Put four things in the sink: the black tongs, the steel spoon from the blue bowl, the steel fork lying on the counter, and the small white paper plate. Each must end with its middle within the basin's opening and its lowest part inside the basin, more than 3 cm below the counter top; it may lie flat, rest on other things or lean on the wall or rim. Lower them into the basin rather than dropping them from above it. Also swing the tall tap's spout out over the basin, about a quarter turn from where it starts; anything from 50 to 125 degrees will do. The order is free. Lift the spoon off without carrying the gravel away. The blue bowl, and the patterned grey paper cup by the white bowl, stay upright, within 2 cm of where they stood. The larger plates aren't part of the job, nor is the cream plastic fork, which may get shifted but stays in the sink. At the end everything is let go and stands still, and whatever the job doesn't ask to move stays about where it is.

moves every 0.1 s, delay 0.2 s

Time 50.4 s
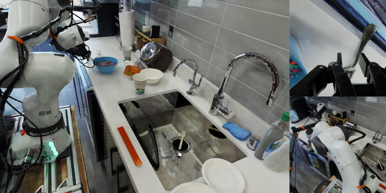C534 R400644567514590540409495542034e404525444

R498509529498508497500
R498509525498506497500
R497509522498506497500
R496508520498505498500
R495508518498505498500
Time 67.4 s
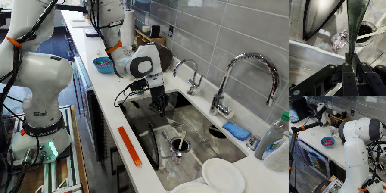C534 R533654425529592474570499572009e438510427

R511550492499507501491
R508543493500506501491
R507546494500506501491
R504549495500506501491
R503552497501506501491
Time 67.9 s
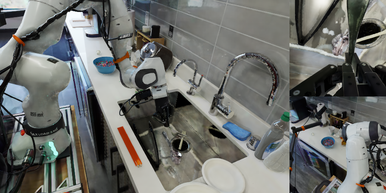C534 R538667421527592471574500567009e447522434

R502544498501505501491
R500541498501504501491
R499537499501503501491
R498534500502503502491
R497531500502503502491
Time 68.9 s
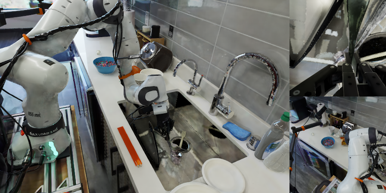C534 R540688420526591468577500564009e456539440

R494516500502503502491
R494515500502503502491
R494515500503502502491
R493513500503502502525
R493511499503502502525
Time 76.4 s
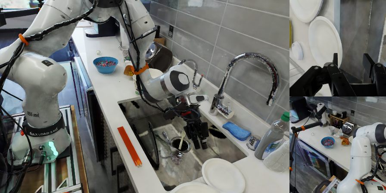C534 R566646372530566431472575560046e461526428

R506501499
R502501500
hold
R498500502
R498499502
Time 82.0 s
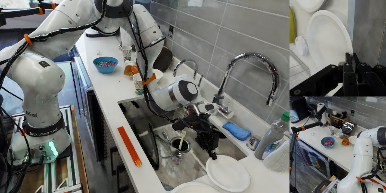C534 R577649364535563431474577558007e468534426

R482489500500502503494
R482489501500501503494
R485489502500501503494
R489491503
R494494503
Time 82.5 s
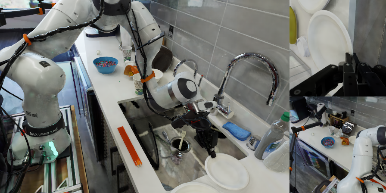C534 R574647364533564430474577558007e467531426

R498497501
hold
R503501498
R503502499
R504502499
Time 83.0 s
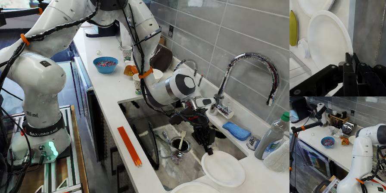C534 R571645365532565431473576559007e465528426

R504502499
R504502499
R504502499
R504502499
R504502499
R504502499
R504501500
R504501500
R503501500
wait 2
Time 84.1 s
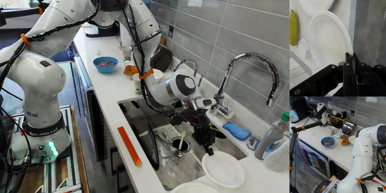C534 R572646364532564430473577558007e465529426

hold
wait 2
R495499514
R490497526
R487498540
R484497548
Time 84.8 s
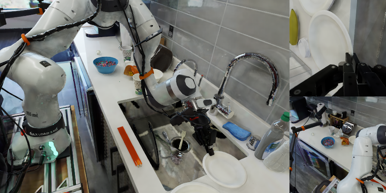C534 R573646366533564431472577558007e464529427

R483497548
R484501547
R486506545
R487509544500503500494
R490518539500503500494
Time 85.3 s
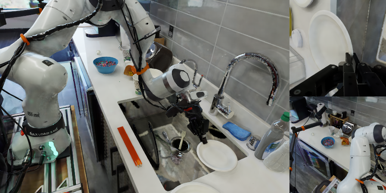C534 R570648384534564431472577557007e460530431

R492526534500503500494
R494532529499503501494
R496539521
R498544515500503501494
R500547510
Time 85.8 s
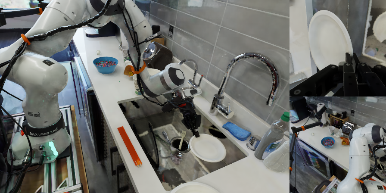C534 R567657398533565432471576559007e460535434

R502549505
R503550504
R503549503501502500494
R503535503
R503532503
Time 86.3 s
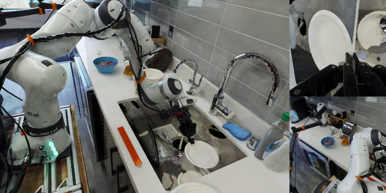C534 R566675400531566432471575559006e464546437

R504528503
R503527503
R502525503
R502519502
R501516502
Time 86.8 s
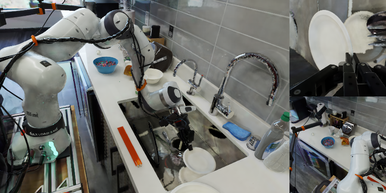C534 R567685401531566431471575559006e467555437

R501514502
R501514502
R501514502
R500513502
R500512502
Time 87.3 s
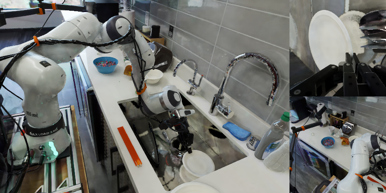C534 R567689401531566431471575559006e468559437

R500512502
R500509502502501500518
R500507502502501500518
R500504502502501500517
R500503502502501500508
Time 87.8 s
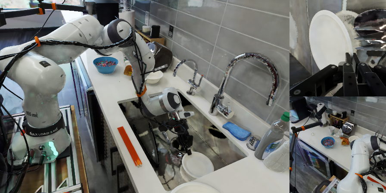C534 R567692401531566431471575559016e469562437

R499503502
R499503501
R499502500
hold
hold
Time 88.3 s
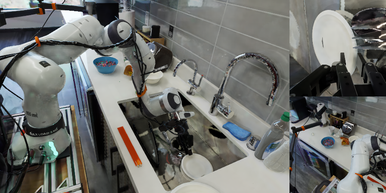C534 R567693401531567432472574561024e469562437

hold
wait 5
R496482508500498500500
R492465516501497500500
R490442513502493500536
R487422506503489501536
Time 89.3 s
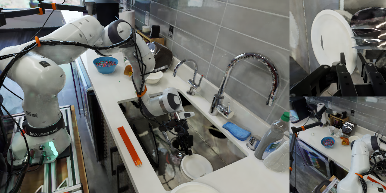C534 R568692403531567433471574561024e468559437

R488414488505484503534
R487414473506481504524
R489420461507479506515
R490426457507478507506
R493428463506478508500
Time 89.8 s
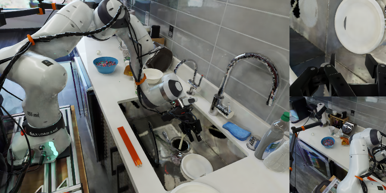C534 R574665400545570445459571557060e463541435

R498430471505477507500
R503428485504478506500
R507426495503478505500
R509425507502479504500
R510424515501480503500
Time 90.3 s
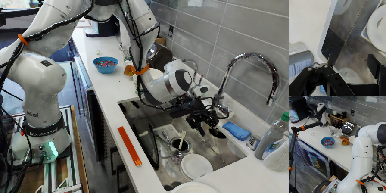C534 R580638388555574461441567544060e461520420

R510425522500481502500
R511425525499482501500
R512424526497483501500
R513424526497483500500
R512425525497483500500
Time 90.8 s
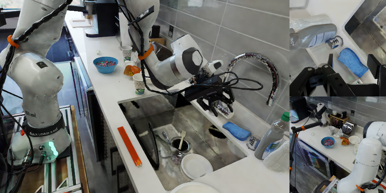C534 R589611395563574476431567528060e456505402

R510426523497482501500
R508428520498479502500
R506431518498478503500
R501452512498483503500
R499459511498482503500
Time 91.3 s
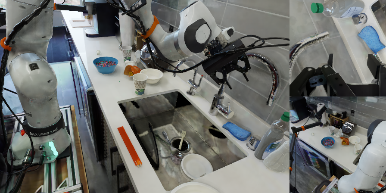C534 R597582403569572492428569509060e449497390

R496477510498487503500
R498472512499483503500
R499468513499480503500
R501462515499475503500
R502461516499473502500
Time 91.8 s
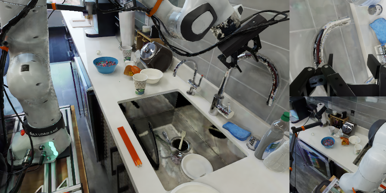C534 R600567405569572505429570494060e446495385

R503464518500472502500
R505479519500477502500
R506492518500483502500
R507503518500488502500
R509510517501490503500
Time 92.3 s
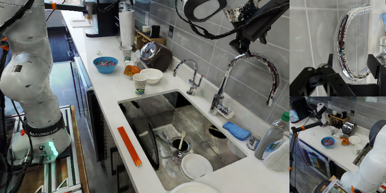C534 R602552408566571525434570473060e445495383

R510512516501492503500
R510511514501492503500
R509510514501493503500
R507508513501494503500
R504507511501496503500
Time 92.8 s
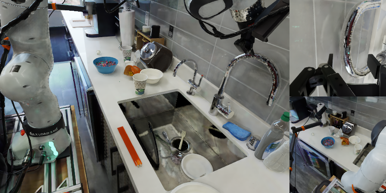C534 R605553411563571531437571467060e448496383

R502507510501497503500
R500507509501497503500
R499507509501498503500
R498507509501498503500
R499506507501499502500
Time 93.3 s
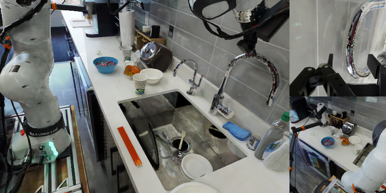C534 R607554412562571533438570465060e451497383

R499504505
R500502502
hold
hold
hold
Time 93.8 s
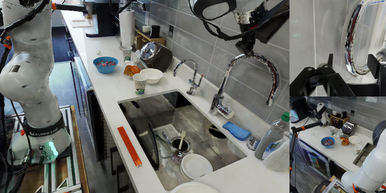C534 R606555414561572534437570465060e452498384

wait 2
R508511505
R518521510500499501500
R519521510
R524525512
R526525512
R524521511
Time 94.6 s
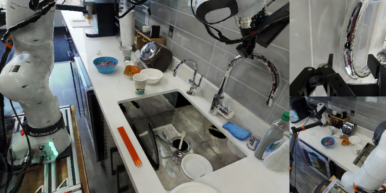C534 R610561416559573534436568465060e456500385

R522516510
R518509507500500497500
R514504504500501496500
R510500502500501496500
R507498501499500496500
